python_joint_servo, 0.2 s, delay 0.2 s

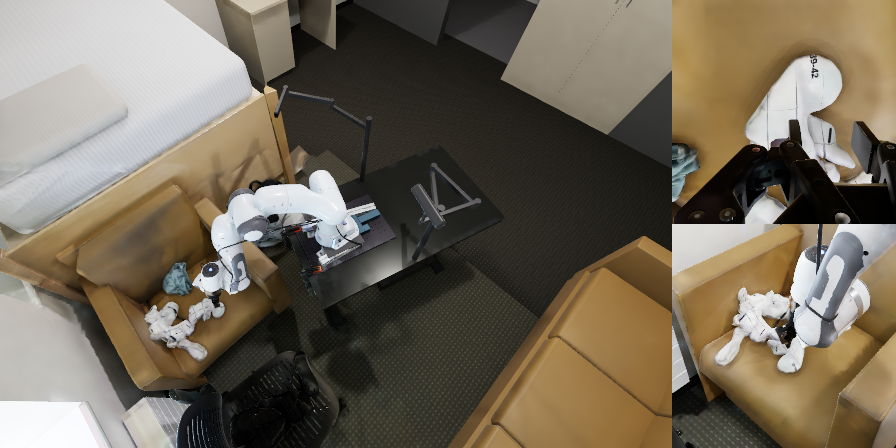R joints -6 67 2 -98 -24 181 18, 653 -12 91, 27 0 -96, 2 100 0, 43. Camera 300 683 1691, -22 -45 -86, -90 44 0
arm.servo_j([-0.105, 1.167, 0.027, -1.710, -0.416, 3.161, 0.312])
arm.gripper.move(0.043)

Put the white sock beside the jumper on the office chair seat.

arm.servo_j([-0.067, 1.323, -0.019, -1.588, -0.415, 3.227, 0.292])
arm.gripper.move(0.038)
